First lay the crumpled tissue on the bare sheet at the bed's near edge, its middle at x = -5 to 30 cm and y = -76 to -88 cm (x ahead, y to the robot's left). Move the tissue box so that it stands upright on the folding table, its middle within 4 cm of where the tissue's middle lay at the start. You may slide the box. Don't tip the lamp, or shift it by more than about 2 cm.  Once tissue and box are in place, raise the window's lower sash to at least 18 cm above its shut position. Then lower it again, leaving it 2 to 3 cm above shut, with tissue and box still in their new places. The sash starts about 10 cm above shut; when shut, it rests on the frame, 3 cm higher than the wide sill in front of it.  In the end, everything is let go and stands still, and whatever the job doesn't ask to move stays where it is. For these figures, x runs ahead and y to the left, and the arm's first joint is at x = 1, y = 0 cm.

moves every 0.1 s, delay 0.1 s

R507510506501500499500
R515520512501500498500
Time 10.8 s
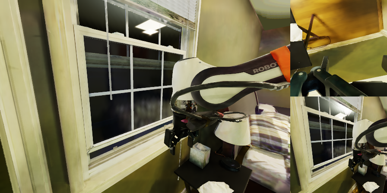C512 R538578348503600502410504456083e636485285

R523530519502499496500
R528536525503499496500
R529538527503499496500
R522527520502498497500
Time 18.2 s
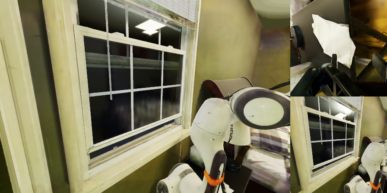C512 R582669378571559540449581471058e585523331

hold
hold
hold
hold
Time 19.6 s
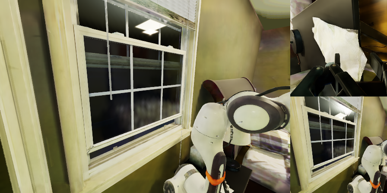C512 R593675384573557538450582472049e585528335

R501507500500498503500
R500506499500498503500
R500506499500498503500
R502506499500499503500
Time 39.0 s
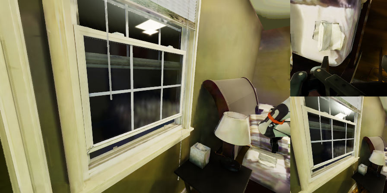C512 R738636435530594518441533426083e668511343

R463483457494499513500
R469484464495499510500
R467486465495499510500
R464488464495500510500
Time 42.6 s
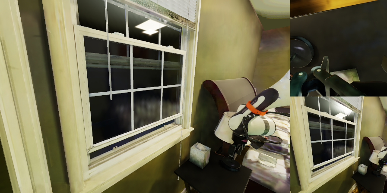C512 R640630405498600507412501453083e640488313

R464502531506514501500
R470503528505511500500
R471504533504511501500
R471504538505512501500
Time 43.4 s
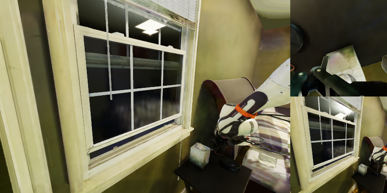C512 R622630419498599516404502473083e639491322

R481507551506514501500
R484507543505511500500
R486509545504511500500
R487509548505512500500
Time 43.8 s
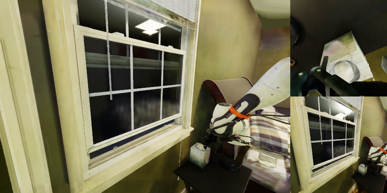C512 R617631429498598521401502484083e638495329

R487509554505513500500
R490509546504510500500
R491510547504510500500
R492511550505512500500
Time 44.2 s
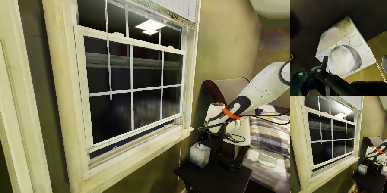C512 R613632440499597524400500494083e636499336

R492511554505513499500
R493510545504510499500
R499511546503508499500
R506512545502506498500
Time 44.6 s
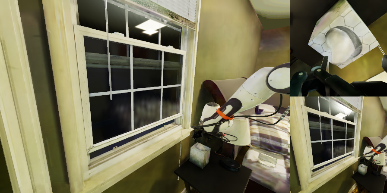C512 R610633452500596528400498504083e634505343

R510511544502505498500
R510511540501505497500
R508510532501504498500
R507509527500503498500
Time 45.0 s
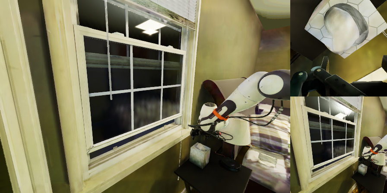C512 R612635462500595530400498508083e633510349

R507508522500503498500
R508507519499502498500
R508507517
R508506516
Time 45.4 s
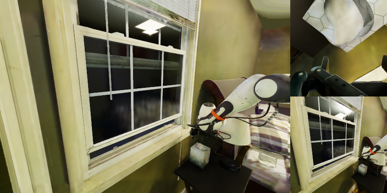C512 R614636467501595531400498509083e633513352

R508506515
R507506514
R506506512
R504506510
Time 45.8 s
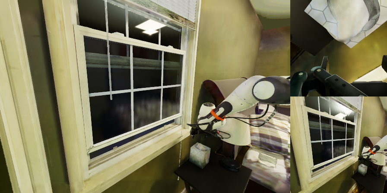C512 R616637470502595531401499510083e634515353

R503505507
R502505506
R501504505
R501504504
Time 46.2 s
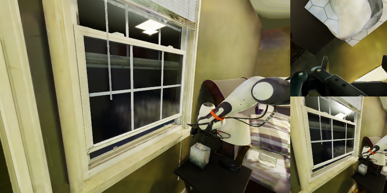C512 R616637471502595531401499510083e634516354

R501504504
R501503504
R500503503
R500501502
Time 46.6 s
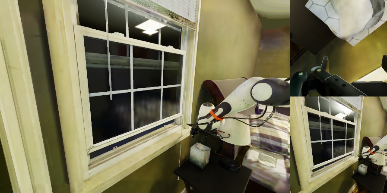C512 R616638472502595530401499510083e634517355

hold
hold
hold
hold
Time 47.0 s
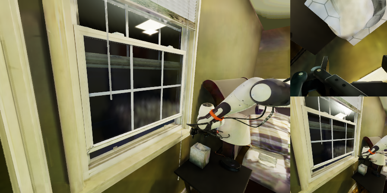C512 R616638473503595530401500510083e634518355

R500513498
R500526498
R500539496
R500546497
R499536494
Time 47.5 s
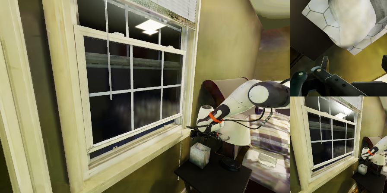C512 R616645471503596528400500509083e633520357

R499523491503501500500
R499509485504501500500
R499500479504501500500
R500497465503502500500
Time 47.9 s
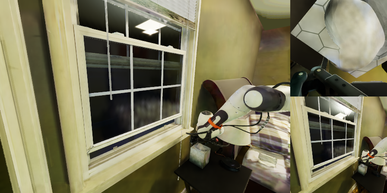C512 R615654469502596528400500508083e632524359

R501494453502502500500
R502491444
R502490438
R502489435
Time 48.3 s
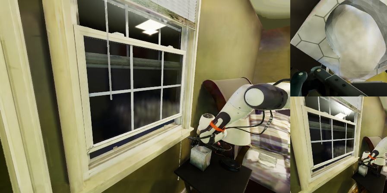C512 R614655460503596529400501508083e630520357

R502489433
R502489433501502501500
R502489433501502501500
R502489433501503502500
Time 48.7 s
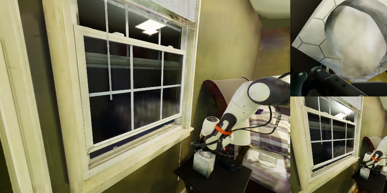C512 R614655446504596529400502507083e627514351

R501489434501503502500
R500489434501502502500
R500489434501502502500
R499489434501502503500
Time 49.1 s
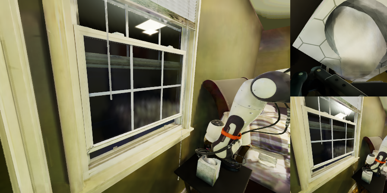C512 R614655431505596529400503508083e622508344

R498489434501502503500
R498489438501502503500
R498489442501502503500
R497490456501503504500
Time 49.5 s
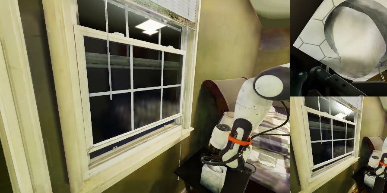C512 R614655416506595530400504507083e617504337

R498490470501503504500
R500484489500503504500
R501478504499503504500
R501467504494503505500
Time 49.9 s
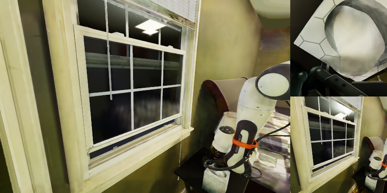C512 R613654410505595529400503508083e616502334

R502461504493502504500
R504444503488500504500
R505431500484500503500
R502422497481499503500
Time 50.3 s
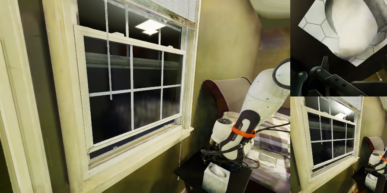C512 R614646412503598519401501510083e628497330

R500429495483498503500
R499441494486498503500
R500466493492499502500
R501484494496500502500
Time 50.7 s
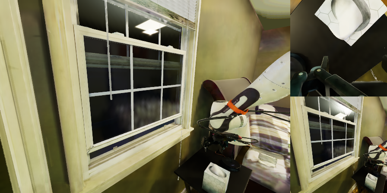C512 R613626413501600502400501508083e634491320

R502496494
R502499494
R502499495
R502499496
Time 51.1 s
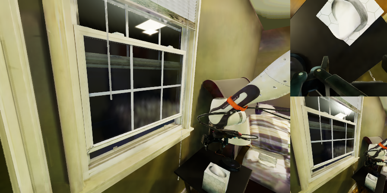C512 R613624412501600500400501507083e634490318

R502499496
R502499496
R502499496
R501498496
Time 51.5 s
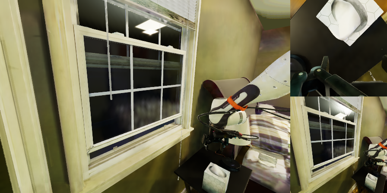C512 R614624412500600500400500508083e634490318

R500498497
R500497498
R500498499
hold
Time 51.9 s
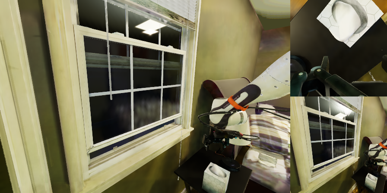C512 R614624411500600500400500508083e634490318

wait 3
R500501502
R500501502
R500501502
R500501502
R500501502
R498502500500497497500
R497502498500494495500
R496504496500488489500
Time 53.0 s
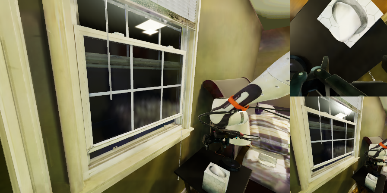C512 R614624411500600500400500508083e634490317

R495506495500484484500
R495507495500482481493
R495508496501482479493
R496507501502482479492
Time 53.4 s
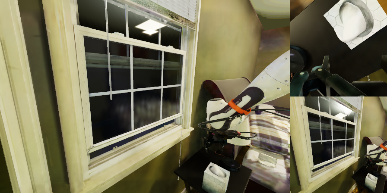C512 R612625409513599502401513490078e633490317

R496505505504483479500
R496502510505483479495
R495500514506483479500
R493497518508483479495
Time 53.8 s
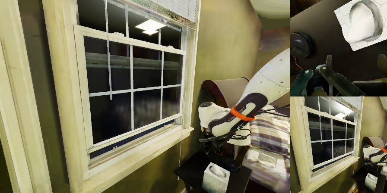C512 R611626409531595510410533472071e630490318

R491495522509483480500
R488493525511482481494
R486492527512482481500
R483490528513482482500
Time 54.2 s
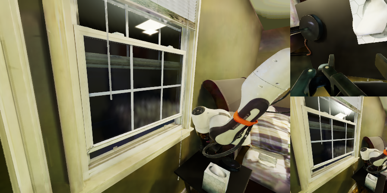C512 R609624412544586525424551458065e628491319

R480489529514482483500
R475487531515482484495
R472485532516481485495
R467484532517481487494
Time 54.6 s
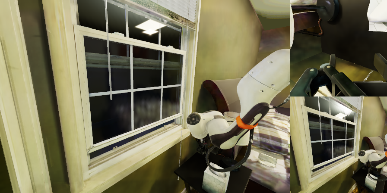C512 R604621418550575544443567452061e625492320

R464483532517481488500
R459482530518480489495
R455482530518480490500
R451482527518480492500
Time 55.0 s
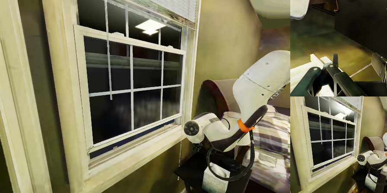C512 R595615425546561565462579452054e622493320

R449482525517480493500
R460486520514485495500
R458486518513485496495
R455486517514484497495
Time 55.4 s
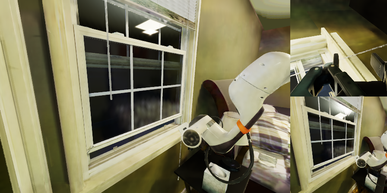C512 R583610430537548580477588458052e619494321

R458487515513486498500
R454487513513485499500
R450487511513484499500
R453488510512485499500
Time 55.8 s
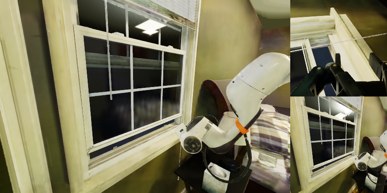C512 R573606432525538589487592464048e617495321

R450488508512484500495
R447487506512483500495
R449488505512484501500
R447488502512483501500
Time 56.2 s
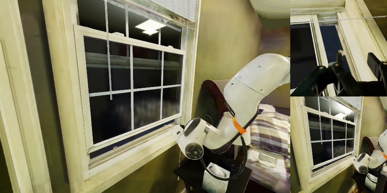C512 R561602432512529595494596472043e615495321

R445488500511482502500
R445489498511483502500
R444489496510483502500
R443490493510482502500
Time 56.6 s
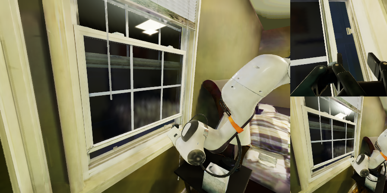C512 R548598431496520598499598480043e613496321

R443490492510482503500
R443491489509482503493
R443491487509482504493
R445492486508482504500
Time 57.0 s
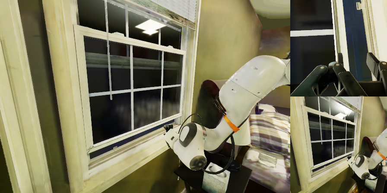C512 R534594427480512597502599488038e611497321

R456495490506486504500
R461497490505487503500
R464497491504489503500
R466497491504489504500
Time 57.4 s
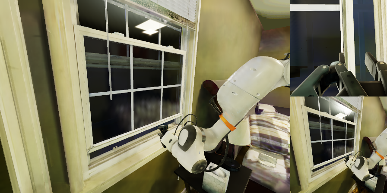C512 R524592423467507594503600494036e610497321

R468498492503490504500
R471499493503491504500
R474500494503492503500
R476500495502493503500
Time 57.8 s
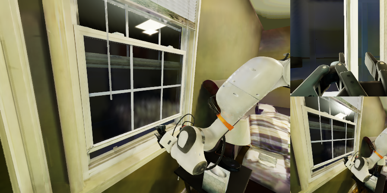C512 R519591421461504592503600497036e609497321

R477500495502493504500
R477500495502493504500
R477500495502493504500
R480501497501494503500
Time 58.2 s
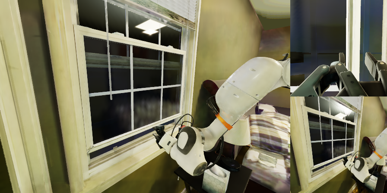C512 R516590419457502590503600499036e609498321

R482501498501495503500
R484501500501496503500
R485502500500496503500
R485502500500496503500
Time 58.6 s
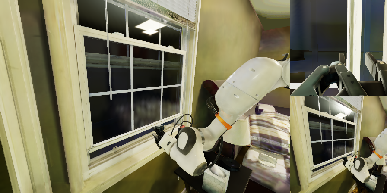C512 R515590418456502590503600499036e609498321

R485502500500496503500
R488503500500497503500
R492503501
R496502501
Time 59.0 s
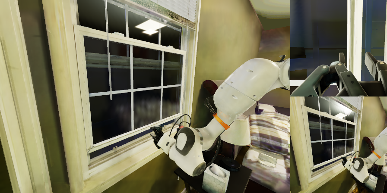C512 R512590418453501588501600499036e608499322

hold
hold
R502498500
R502498500
